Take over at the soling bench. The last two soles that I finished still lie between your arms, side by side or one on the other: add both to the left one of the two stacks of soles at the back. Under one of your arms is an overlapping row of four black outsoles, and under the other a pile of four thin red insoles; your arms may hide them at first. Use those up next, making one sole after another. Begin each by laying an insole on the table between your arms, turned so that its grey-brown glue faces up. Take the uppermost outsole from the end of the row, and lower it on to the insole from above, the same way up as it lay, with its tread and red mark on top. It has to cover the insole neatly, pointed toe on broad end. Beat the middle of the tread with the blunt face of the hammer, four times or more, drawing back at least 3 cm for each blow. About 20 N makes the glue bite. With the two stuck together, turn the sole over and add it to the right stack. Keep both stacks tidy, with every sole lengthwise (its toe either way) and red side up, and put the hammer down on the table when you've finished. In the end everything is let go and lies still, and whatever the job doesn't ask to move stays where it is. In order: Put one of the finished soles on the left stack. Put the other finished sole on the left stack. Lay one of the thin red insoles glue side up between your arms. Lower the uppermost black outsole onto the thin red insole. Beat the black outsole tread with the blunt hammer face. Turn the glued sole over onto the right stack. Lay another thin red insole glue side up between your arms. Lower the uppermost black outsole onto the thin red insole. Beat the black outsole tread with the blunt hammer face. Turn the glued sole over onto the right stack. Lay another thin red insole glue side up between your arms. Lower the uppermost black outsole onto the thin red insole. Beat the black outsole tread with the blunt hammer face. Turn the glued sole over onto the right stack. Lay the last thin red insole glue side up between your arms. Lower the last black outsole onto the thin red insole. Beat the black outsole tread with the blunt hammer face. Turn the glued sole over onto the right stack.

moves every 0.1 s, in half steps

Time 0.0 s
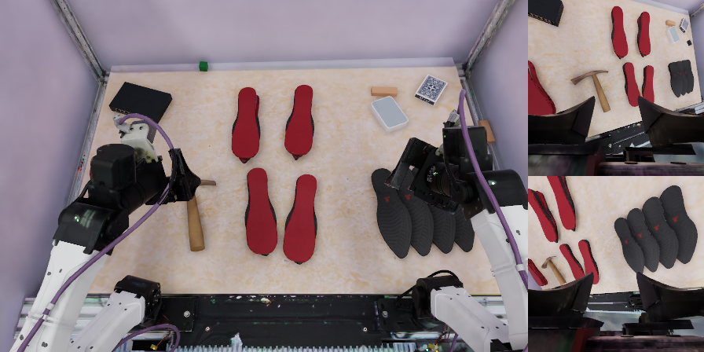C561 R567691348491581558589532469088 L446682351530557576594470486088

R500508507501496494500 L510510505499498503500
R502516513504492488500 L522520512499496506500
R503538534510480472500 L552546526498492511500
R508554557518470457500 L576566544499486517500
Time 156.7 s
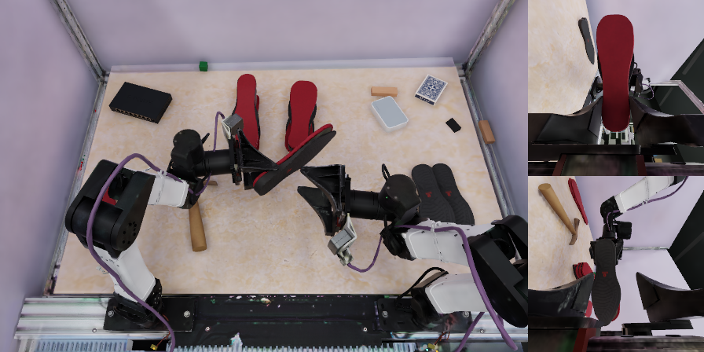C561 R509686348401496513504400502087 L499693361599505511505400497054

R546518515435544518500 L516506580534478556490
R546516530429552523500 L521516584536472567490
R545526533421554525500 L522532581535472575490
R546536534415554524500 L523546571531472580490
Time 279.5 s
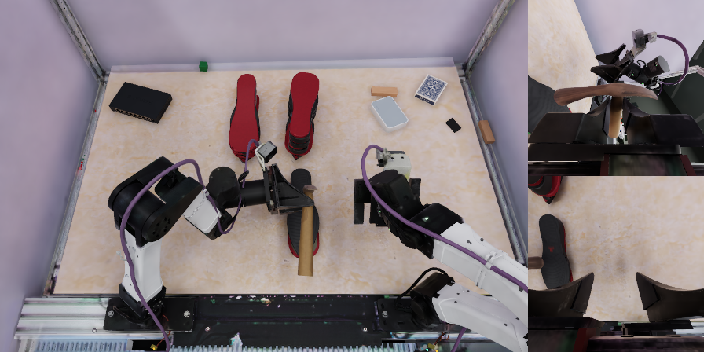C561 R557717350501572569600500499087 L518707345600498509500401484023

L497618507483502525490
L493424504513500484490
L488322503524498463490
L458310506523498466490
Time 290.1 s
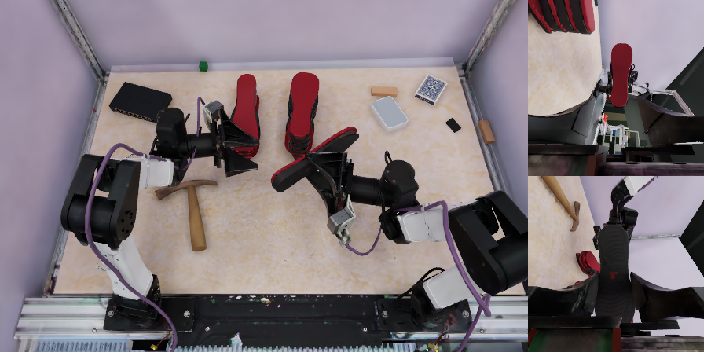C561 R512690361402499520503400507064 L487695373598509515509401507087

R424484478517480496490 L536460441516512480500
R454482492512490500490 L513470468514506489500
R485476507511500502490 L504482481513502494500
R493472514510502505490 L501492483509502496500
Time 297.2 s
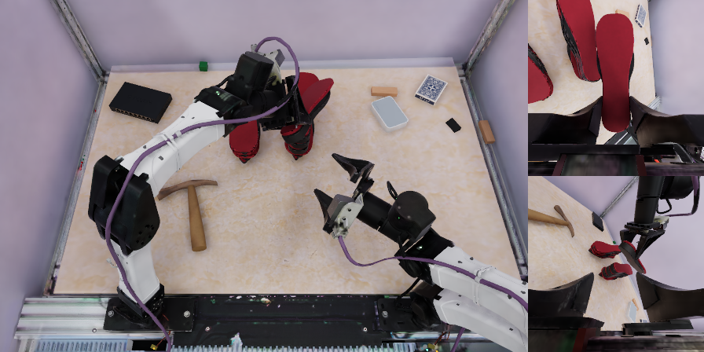C561 R522685355422501562542427554087 L512687391557564551581447475054

R547532532419556526500 L504536595535468587490
R545532528421554525500 L500536595537468586490
R545532525422554527500 L492542584532470575490
R546530523424554526500 L483548573528474565490
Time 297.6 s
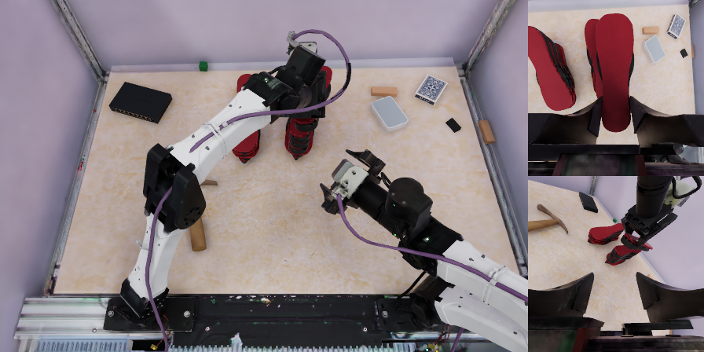C561 R528686360438516577564453561087 L518693403526570566596484479054

R544530519425554527500 L473546554518480546490
R543532518424554526500 L472538542513486527490
R543534515426552526500 L477516527509490513490
R546532515428552525500 L486498523510494505490
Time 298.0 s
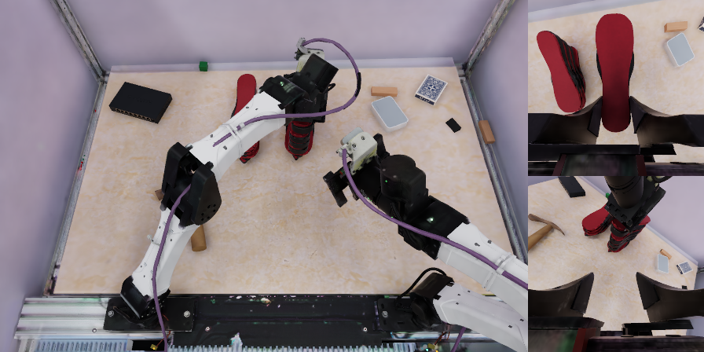C561 R533687363453537581581481555087 L515699407512571569599499483054

R537530509442544521500 L491494520508494502490
R528526506454534518500 L493496519508496502490
R516522499472522511500 L495492518507496500490
R511516502483514506500 L495492518507496500490
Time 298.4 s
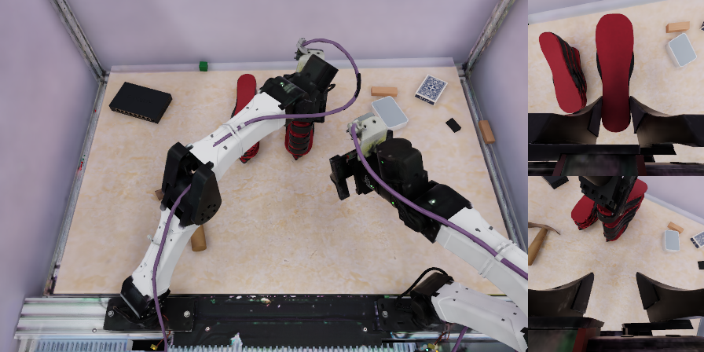C561 R537691363463551578589497545087 L515699407512570570599500483054

R505506504492508505500 L497492514507496500490
R501500509496506505500 L499494510
R500496512499506506500 L502496506
R502494513501506504500
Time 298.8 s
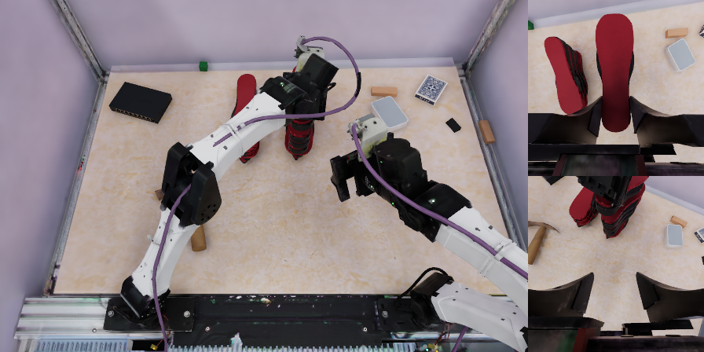C561 R538692362464553577590499543087 L515698409511568572599501485054

R500494512501504504500
R499494510
R497494507
R496494505
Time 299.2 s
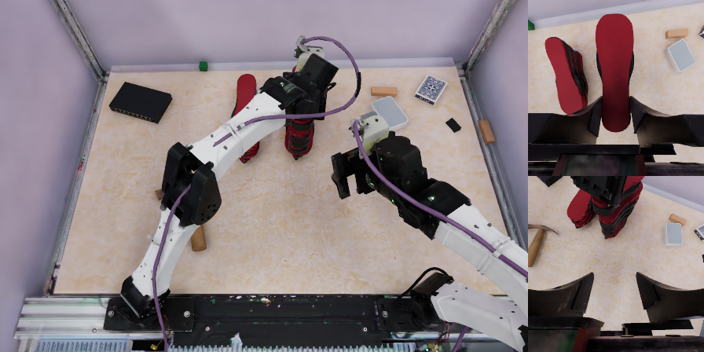C561 R538692363465554577591500541087 L515698409510568572599501485054

R495494503
R495494503
R497494502
R497496502
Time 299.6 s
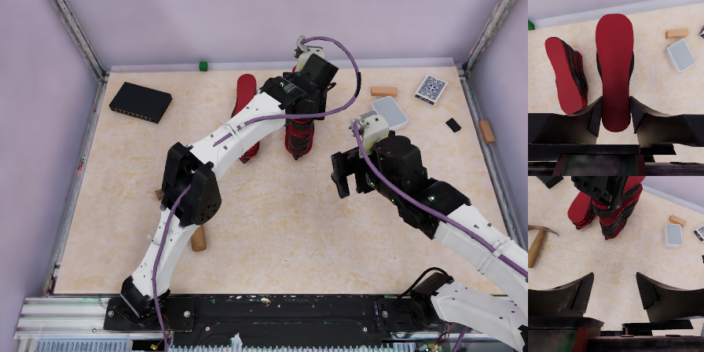C561 R538691363465553577591500541087 L515698409510568572599501485054

hold
hold
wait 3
L499514503
L501524504
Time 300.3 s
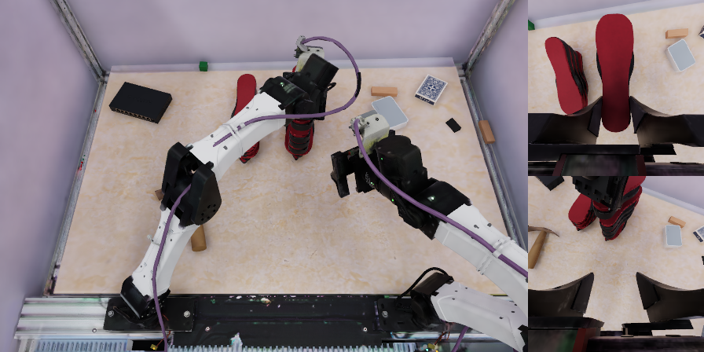C561 R538691364464552578591500541087 L515698409511568573599501485054

L502532506
L501536504
L501532504
L500530507
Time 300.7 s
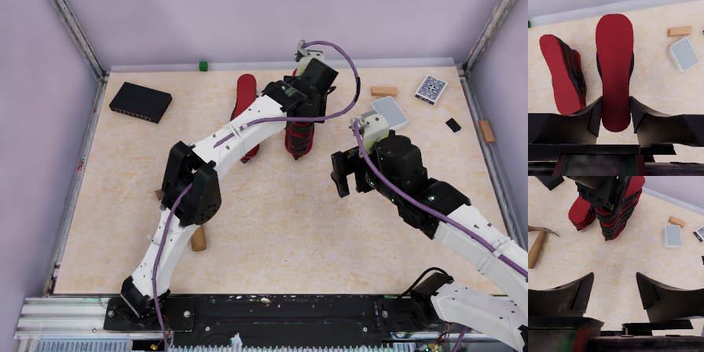C561 R538691364464552578591500541087 L515702409510568572599501485054

L500528507
L499528506
L497526507
L496524505497502502490
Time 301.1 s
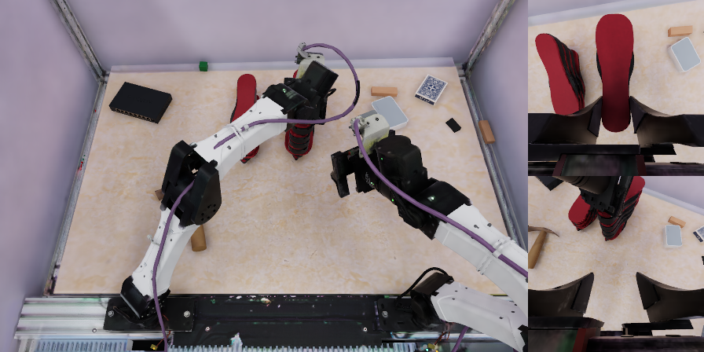C561 R538691364464552578591500541087 L516704409511568573599501485054

L496520505
L495518503
L495514503
L495508503
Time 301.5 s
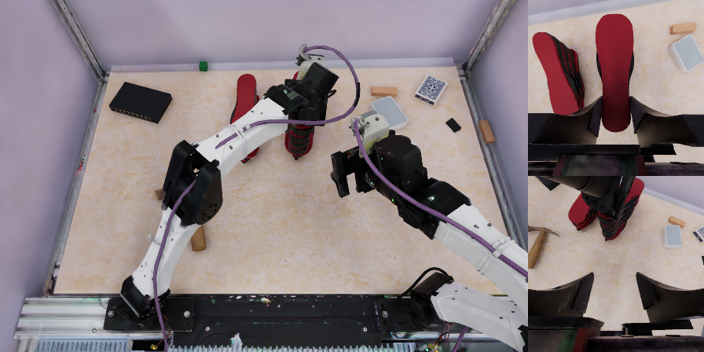C561 R538691364464552578591500541087 L516705410510568572599502484054

L495508503
L495508503
L497508502
L498508501
L501506497
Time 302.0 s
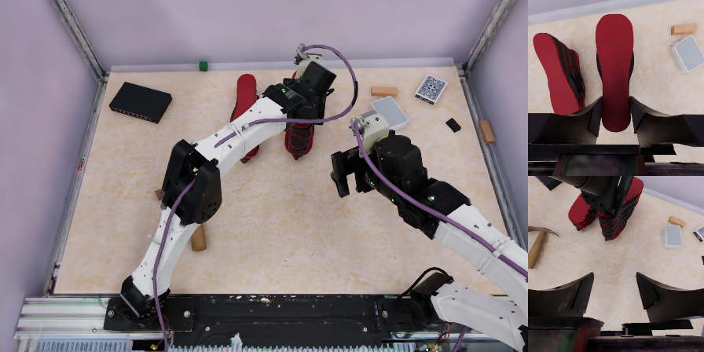C561 R538691364464552578591500541087 L515706410511568572599501484054

L502506496
L501504497
L499504496
L499504496
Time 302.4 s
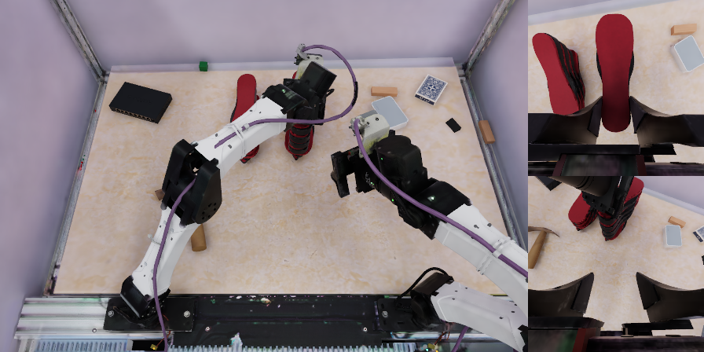C561 R538691364464552578591500541087 L515706411511568572599501484054

L499504496
L499502496
L499502496
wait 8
L501500497500500500530
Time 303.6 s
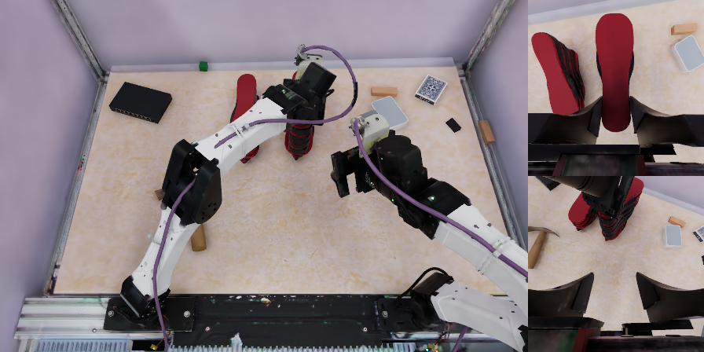C561 R538691364464552578591500541087 L515706411511568572599501484055

L501500497500500500530
L501500497500500500526
L500496500
L498494501
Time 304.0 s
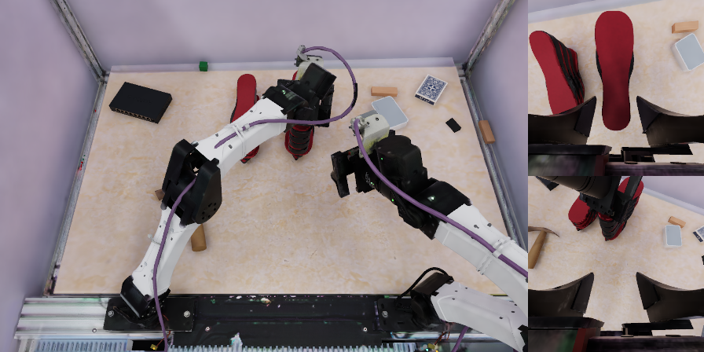C561 R538691364464552578591500541087 L515707410511569572599501484082

L498496501
L498496501
L499484498
L499472498
L499442496506498498500
L499408496509498496500
L495382492516500495500
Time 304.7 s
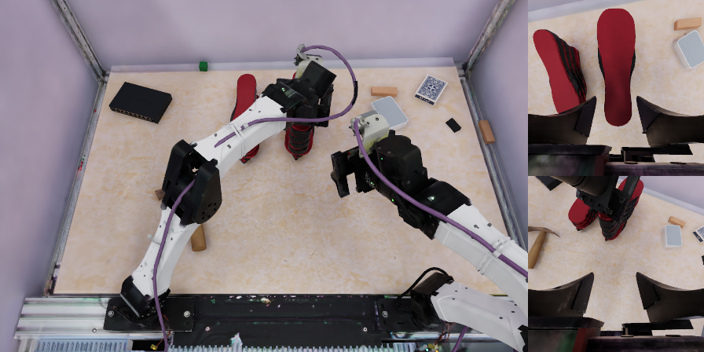C561 R538691364464552578591500541087 L514704409510570571599502484082

L487368484519500492500
L460386457520504494500
L437404436520510494500
L407440412521514496500
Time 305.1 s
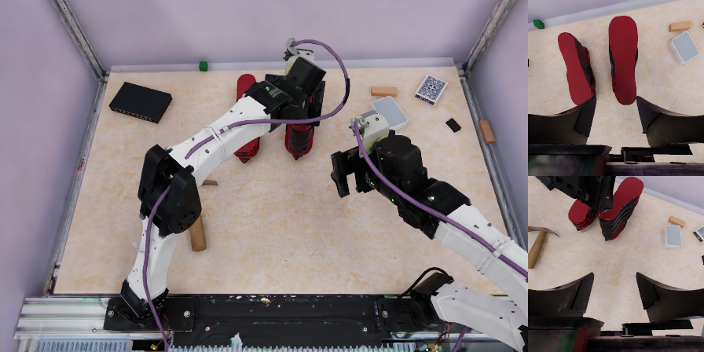C561 R538691364464552578591500541087 L505694400511568572598503482082

L403450413525520491500
L403462417526522485500
L408466421527526483500
L407468427527526483500
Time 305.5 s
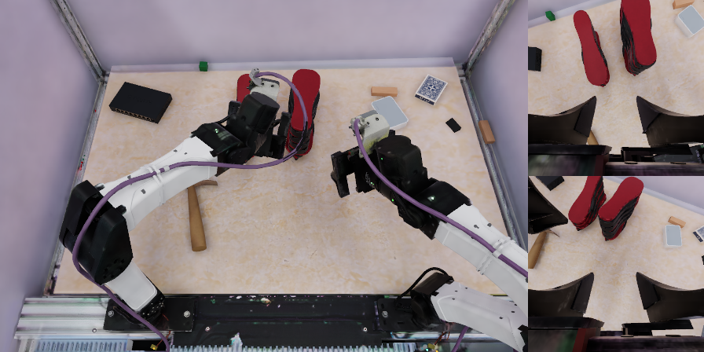C561 R538691364464552578591500541087 L486693381520563575596503472082

L402474426526526485500
L408476424525526486500
L412480424523526487500
L437482443518522491500
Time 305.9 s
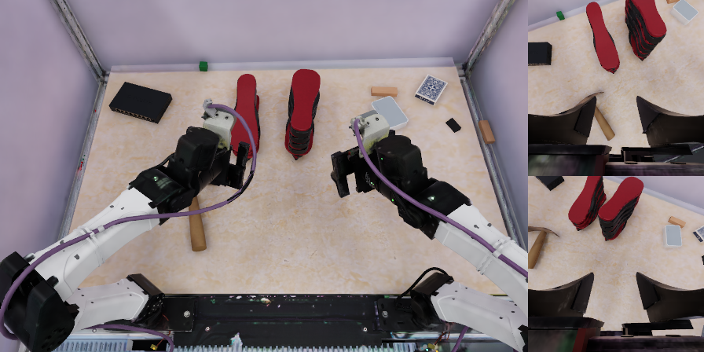C561 R538691364464552578591500541087 L469692368529556578593501464082

L459488462515520493500
L489492486508516497500
L503506498503512501500
L510504505500508500500
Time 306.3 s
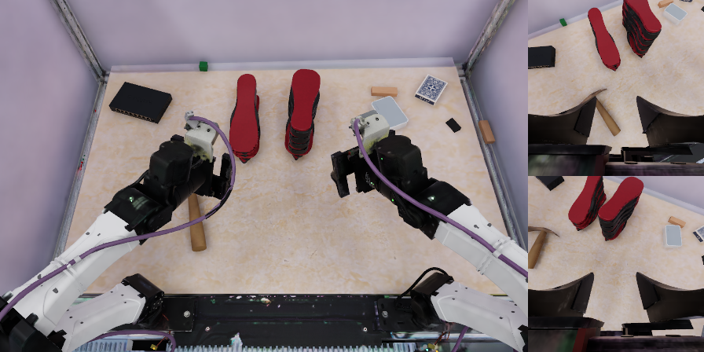C561 R538691364464552578591500541087 L463690363536551579591501458082

L509504506
L507502507
L507502507
L505500508
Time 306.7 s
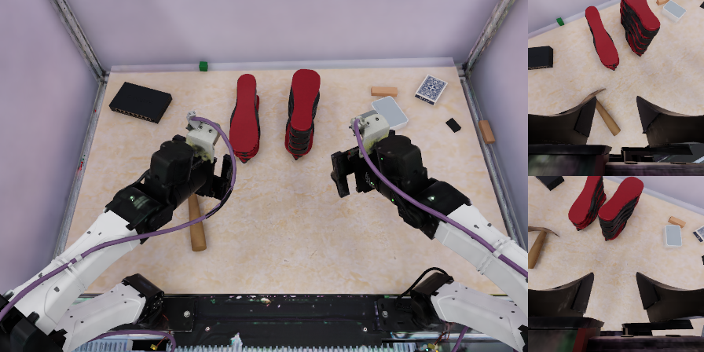C561 R538691364464552578591500541087 L464691362537552577590501457082

L504498509
L503494508
L502494506
L501494502
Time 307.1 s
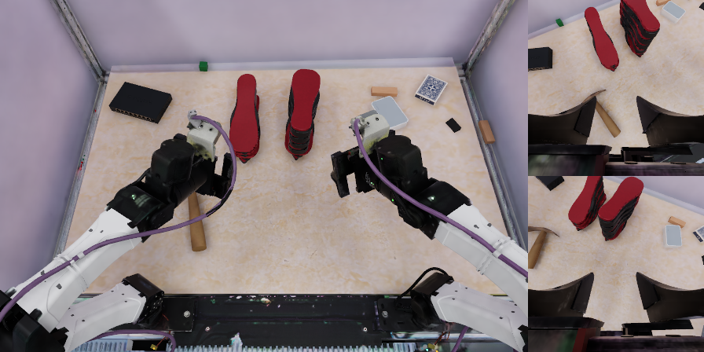C561 R538691364464552578591500541087 L464691363537551578590501456082

L500496500
hold
hold
hold
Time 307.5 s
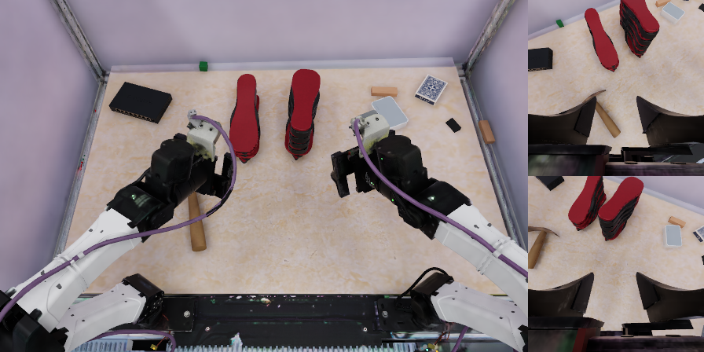C561 R538691364464552578591500541087 L464690364537551578590501456082

hold
hold
hold
hold
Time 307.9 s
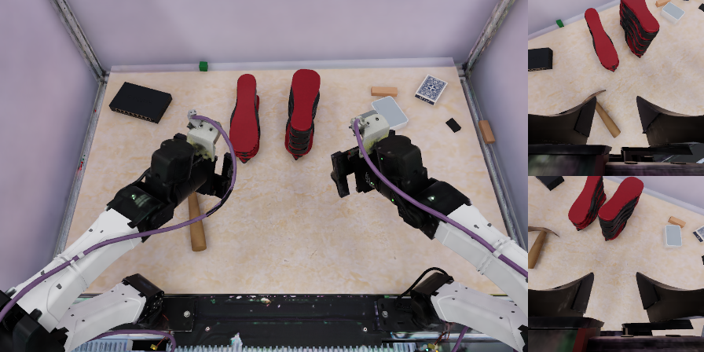C561 R538691364464552578591500541087 L464690364537551578590501456082

hold
hold
hold
hold
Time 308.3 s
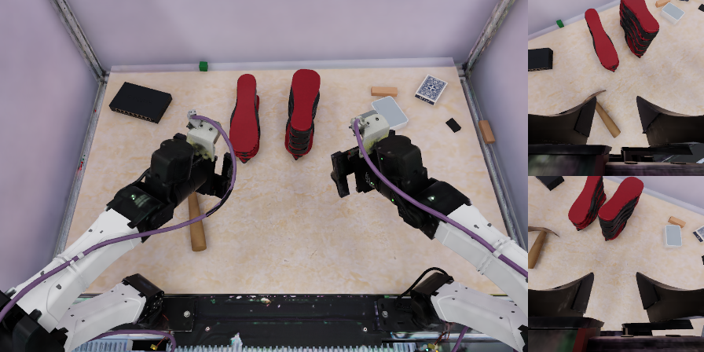C561 R538691364464552578591500541087 L464690363538550578590501456082

done
